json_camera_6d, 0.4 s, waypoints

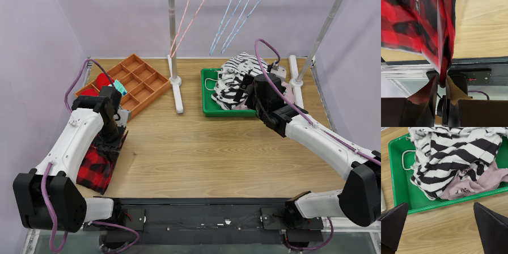R 221 -112 828, 5 -51 86, 95 28 11, 95. L -262 99 764, -9 48 87, 98 18 0, 9. Camera 855, 0 -48 -88
{"right": {"position": [0.221, -0.112, 0.828], "rotation": [0.299, -0.811, -0.504, 0.953, 0.282, 0.111], "gripper": 0.095}, "left": {"position": [-0.262, 0.099, 0.764], "rotation": [0.154, -0.858, 0.490, 0.984, 0.178, 0.003], "gripper": 0.009}}

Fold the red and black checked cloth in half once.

{"right": {"position": [0.221, -0.112, 0.828], "rotation": [0.299, -0.810, -0.504, 0.953, 0.283, 0.111], "gripper": 0.095}, "left": {"position": [-0.331, 0.072, 0.749], "rotation": [0.237, -0.845, 0.480, 0.969, 0.242, -0.051], "gripper": 0.000}}
